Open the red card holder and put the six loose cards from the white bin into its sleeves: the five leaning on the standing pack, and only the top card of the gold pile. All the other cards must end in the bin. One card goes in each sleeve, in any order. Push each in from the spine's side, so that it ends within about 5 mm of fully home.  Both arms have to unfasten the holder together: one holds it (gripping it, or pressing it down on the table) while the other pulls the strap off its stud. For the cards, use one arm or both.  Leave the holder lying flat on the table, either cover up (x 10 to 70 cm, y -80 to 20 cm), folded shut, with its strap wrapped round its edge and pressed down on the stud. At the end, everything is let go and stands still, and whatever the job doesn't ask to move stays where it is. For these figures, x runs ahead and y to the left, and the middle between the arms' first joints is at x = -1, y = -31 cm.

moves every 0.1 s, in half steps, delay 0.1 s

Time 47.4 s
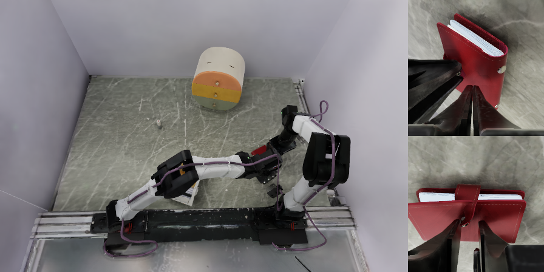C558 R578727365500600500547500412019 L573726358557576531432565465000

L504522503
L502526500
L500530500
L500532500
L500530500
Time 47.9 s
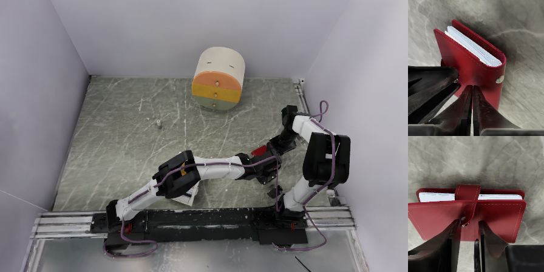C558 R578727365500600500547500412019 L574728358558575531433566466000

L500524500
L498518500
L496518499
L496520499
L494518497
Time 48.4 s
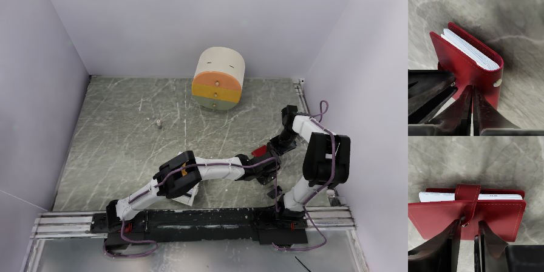C558 R579727366501600500547500412019 L575729359559574532434568466000

L492518497
R496498501 L490518497
R496498499 L490518497497500506500
R496498499 L489516494497500506500
R496498499 L489516494497500506500
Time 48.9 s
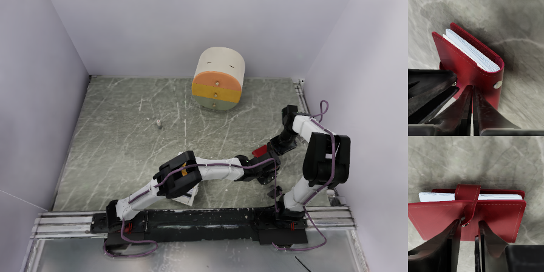C558 R579728366502600500547500412019 L576729359561572533435569467000

R496498499 L489516494497500506500
R496498499 L489516494495500507500
R496498499 L489516494495500507500
R496498499496500512490 L489516494495500507500
R494498499491500521490 L489516494495500507500
R494498497486500530490 L489518494495500507500
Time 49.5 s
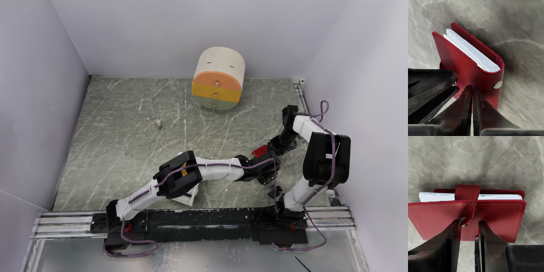C558 R579727366499600499546500411019 L576729359561572533436569467000

R494498497483498536490 L489516494495500507500
R492498497483498536490 L489516494495500507500
R493496495483496536490 L489516494495500507500
R491498495483496536490 L489514494497500508500
R491498495483496536490 L489514494497500506500
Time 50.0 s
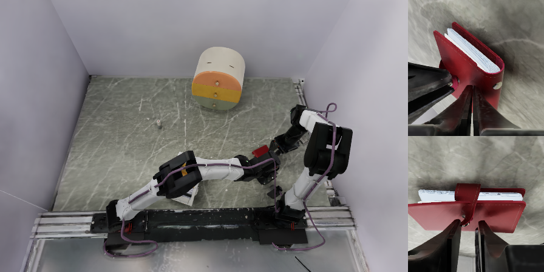C558 R580727366480597490545500411019 L576729359561572533436569467000

R489500494482496538490 L491512495497500506500
R489500494482496538490 L492512497
R487502492488496529490 L493512495
R487502492491496519490 L493512495
R487504492497496510490 L492512497
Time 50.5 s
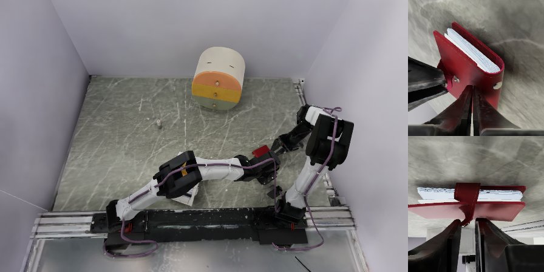C558 R580726367462590481545500411019 L576729359561572533436569467000

R489504492497498508490 L493510495
R489504492497498508490 L492510497
R489504492497498508490 L492510497
R489504492497498508490 L492510497
R491504493497498506490 L492510497
R491504493497498506490 L494510497
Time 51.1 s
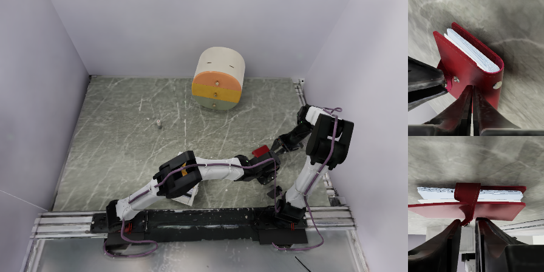C558 R580726367461590481545500411019 L576729359561573532435569467000

R491504493 L492510497
R491504493 L492510497
R491504493 L494510497
R491502493 L494510497
R493502493 L494510497
R493502493 L494510497
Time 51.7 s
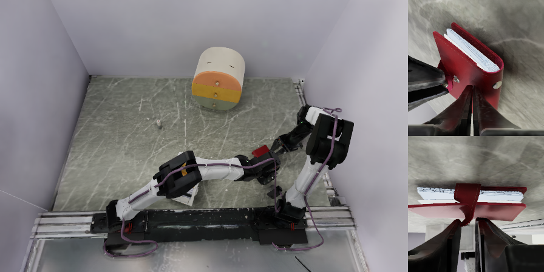C558 R580726367460590480546501411019 L575729359561573532435569467000

R493502493 L494510497
R493502493 L494510497
R493502493 L494510497
R495502493 L494510497
R495502493 L494510497
R495500495 L494510497
R495500495 L494510497
R495500495 L494510497
R495500495 L494510497
R495500495 L494510497
R495500495 L494510497
R508488501496500501509 L494510497
R519474507 L494510497
R536474515 L494510497
R551472524 L494510497
R549472525503502494500 L494510497
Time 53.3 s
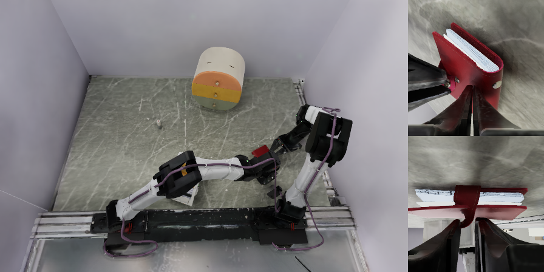C558 R579726366456586475548499412020 L575729359560573532435569467000

R559480529507502491500 L494510497
R564490531512502486500 L494510497
R564498531510502483500 L494510497
R560506531510502483500 L494510497
R559512529511500481500 L494510497
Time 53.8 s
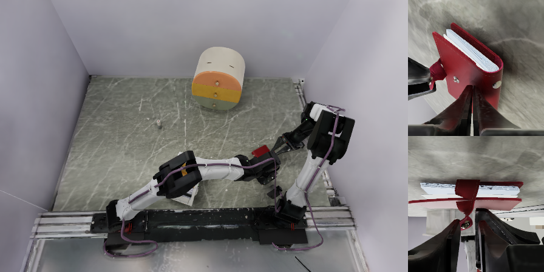C558 R582724368452584475546500411020 L575729359560573532435568467000

R560518531511500479500 L494510497
R562522531513500478500 L494510497
R564526533514500476500 L494510497
R566528534514500474500 L494510497
R564528533516498474517 L494510497
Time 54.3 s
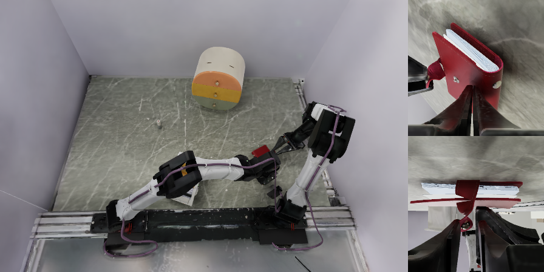C558 R583724368448581474546500411020 L575729359560573532435568467000

R562526533516498472517 L494510497
R559522529514498474513 L494510497
R553508522512498475500 L494510497
R552504520510500475500 L494510497
R550504517507500477500 L494510497
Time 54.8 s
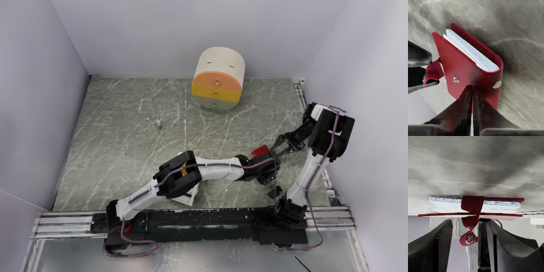C558 R585727371451584477546502411036 L575729359560573532435568467000

R546502515507500479500 L494510497
R535502507503500482500 L494510497
R520502499500498488500 L494510497
R508498497499498492500 L494510497
R502496498 L494510497
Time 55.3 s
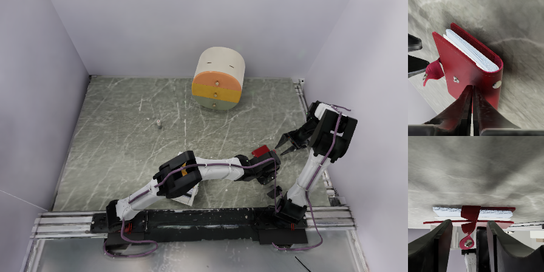C558 R591729372458588479547501412036 L575729359560573532435568467000

R500494502 L494510497
R498494502 L494510497
R495494503 L494510497
R495494503 L494510497
R496494501 L494510497
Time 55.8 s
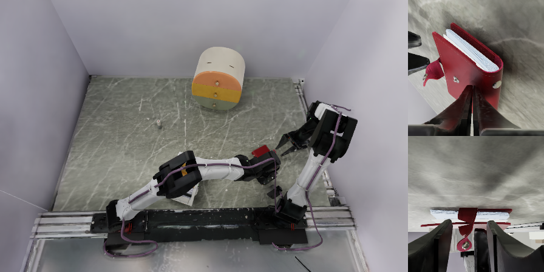C558 R592729372459589478547500412036 L575729359560573532435568467000

R498494502 L494510497
R498496502 L494510497
L494510497
L494510497
L494510497
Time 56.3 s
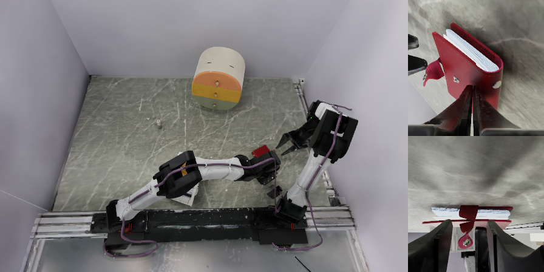C558 R592728373459589479546500411036 L575729359560573532435568467000

R489494492 L494510497
R479488489 L494510497
R474484484 L494510497
R470484484 L494510497
R472492484 L494510497
R474498484 L494510497
R474502484 L494510497
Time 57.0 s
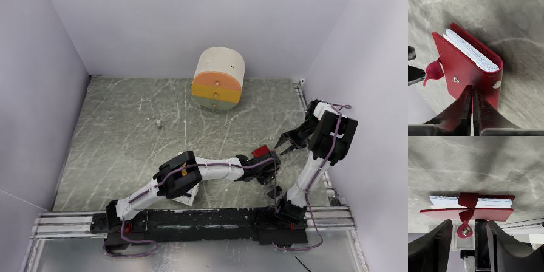C558 R589725371461590480547500412036 L575729359560573532435568467000

R474502486 L494510497
R473500488 L494510497
R479500493497502504495 L494510497
R484500496497502504495 L494510497
R488502496497502506495 L494510497
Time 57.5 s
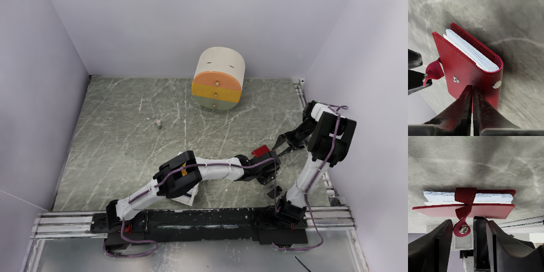C558 R586725369461590479547499412032 L575729359560573532435568467000

R490502497499502506495 L494510497
R490502497499500506495 L494510497
R490502497499500506495 L494510497
R491504495497500504495 L494510497
R493504495497500504495 L494510497
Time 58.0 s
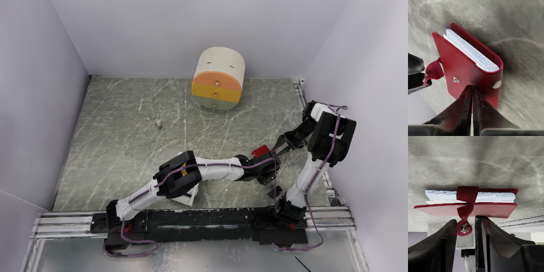C558 R585724369460589479546500411025 L575729359560573532435568467000

R495504495498500502495 L494510497
R498502500500500502495 L494510497
R500502500500500500495 L494510497
R500502498498500500495 L494510497
R500502498498500500495 L494510497
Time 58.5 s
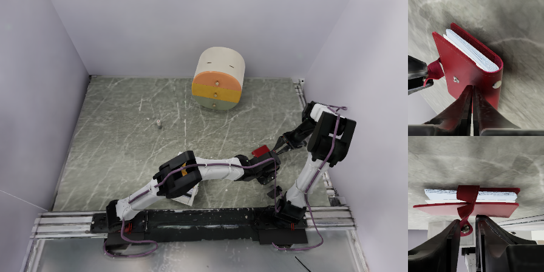C558 R584725369459589479546500411020 L575729359560573532435568467000

R500502498498500500495 L494510497
R500502498498500500508 L494510497
L494510497
L494510497
L494510497
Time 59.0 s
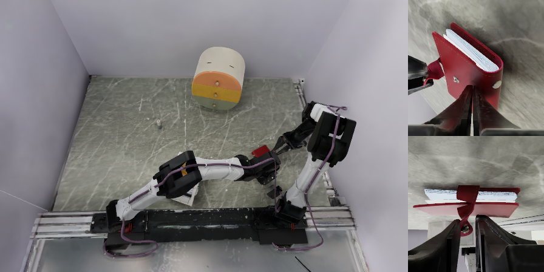C558 R584725369459589479546500411019 L575729359560573532435568467000

L494510497
L494510497
L494510497
L494510497
L494510497
L494510497
L494510497
L494510497
L494510497
R512508504503500492500 L494510497
R521514509508500485500 L494510497
R521514511508500485500 L494510497
R526520514511500477500 L494510497
R530524516516498472500 L494510497
R534528519519498466500 L494510497
R538530518517496466500 L494510497
R540534520517496464500 L494510497
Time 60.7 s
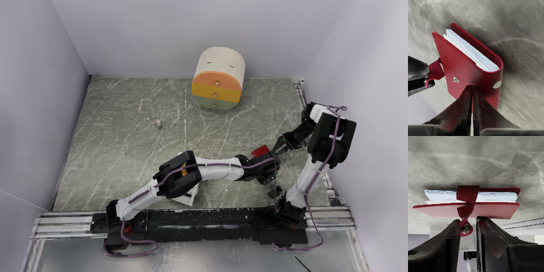C558 R584725369463591482544500410020 L575729359560573532435568467000

R543540522520496462500 L494510497
R547546523520496458500 L494510497
R547546525518496460500 L494510497
R549542525515496464517 L494510497
R547532523514496470517 L494510497
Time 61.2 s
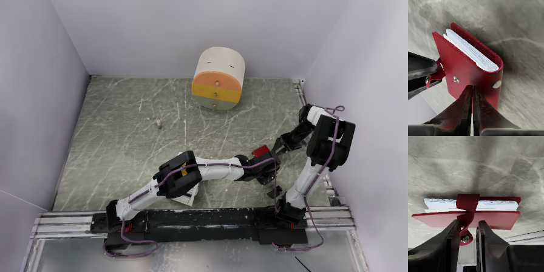C558 R585729369473595486545500411023 L575729359560573532435568467000

R537520522513498478513 L494510497
R526508516510500487500 L494510497
R518502515507500491500 L494510497
R514500512507500493500 L494510497
R507498509505500497500 L494510497
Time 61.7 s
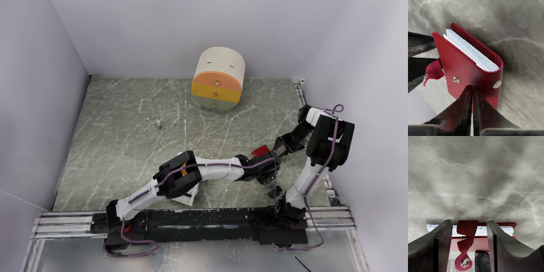C558 R589732371481598489546499411036 L575729359560573532435568467000

R503496507 L494510497
R502494502 L494510497
R500494502 L494510497
R500494502 L494510497
R500494502 L494510497
R500494502 L494510497
R500494502 L494510497
R500494502 L494510497
R500494502 L494510497
R500496500 L494510497
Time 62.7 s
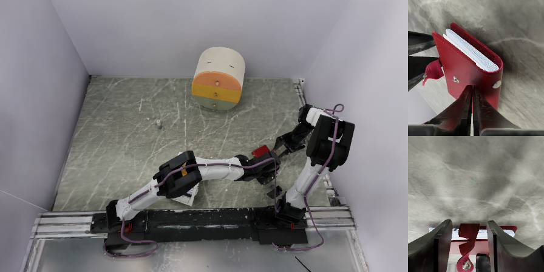C558 R590732372482598490546500411036 L575729359560573532435568467000

L494510497
L494510497
L494510497
L494510497
R502470500501494504500 L498500500
R506442501503490507500 L504490501
R506446501508478513500 L500462500
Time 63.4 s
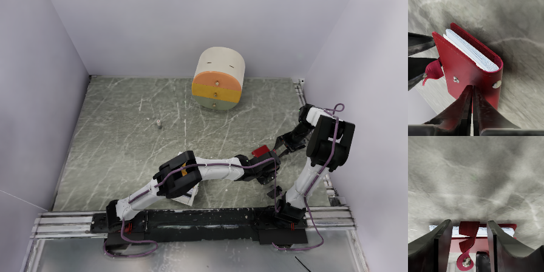C558 R590729372482598490547500412036 L575729359560573532434568467000

R503462494511466520500 L498436498
R494488485509458523493 L485414492499494496500
R490502482508456527493 L471392488497490492500
R492504489507462523495 L473386488500490488500
R493508493509466523500 L470370486501488480500
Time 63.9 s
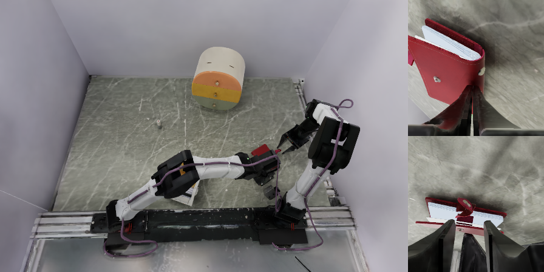C558 R591723372476597494561511421030 L568730356551582528428558461000

R493512491507466521500 L481350489505484468500
R491516493503474519500 L510342499510488461500
R493518495500482514500 L544334514517492452500
R492516497496490512500 L567344526522494449500
R494516497497494510500 L569364526523498453500
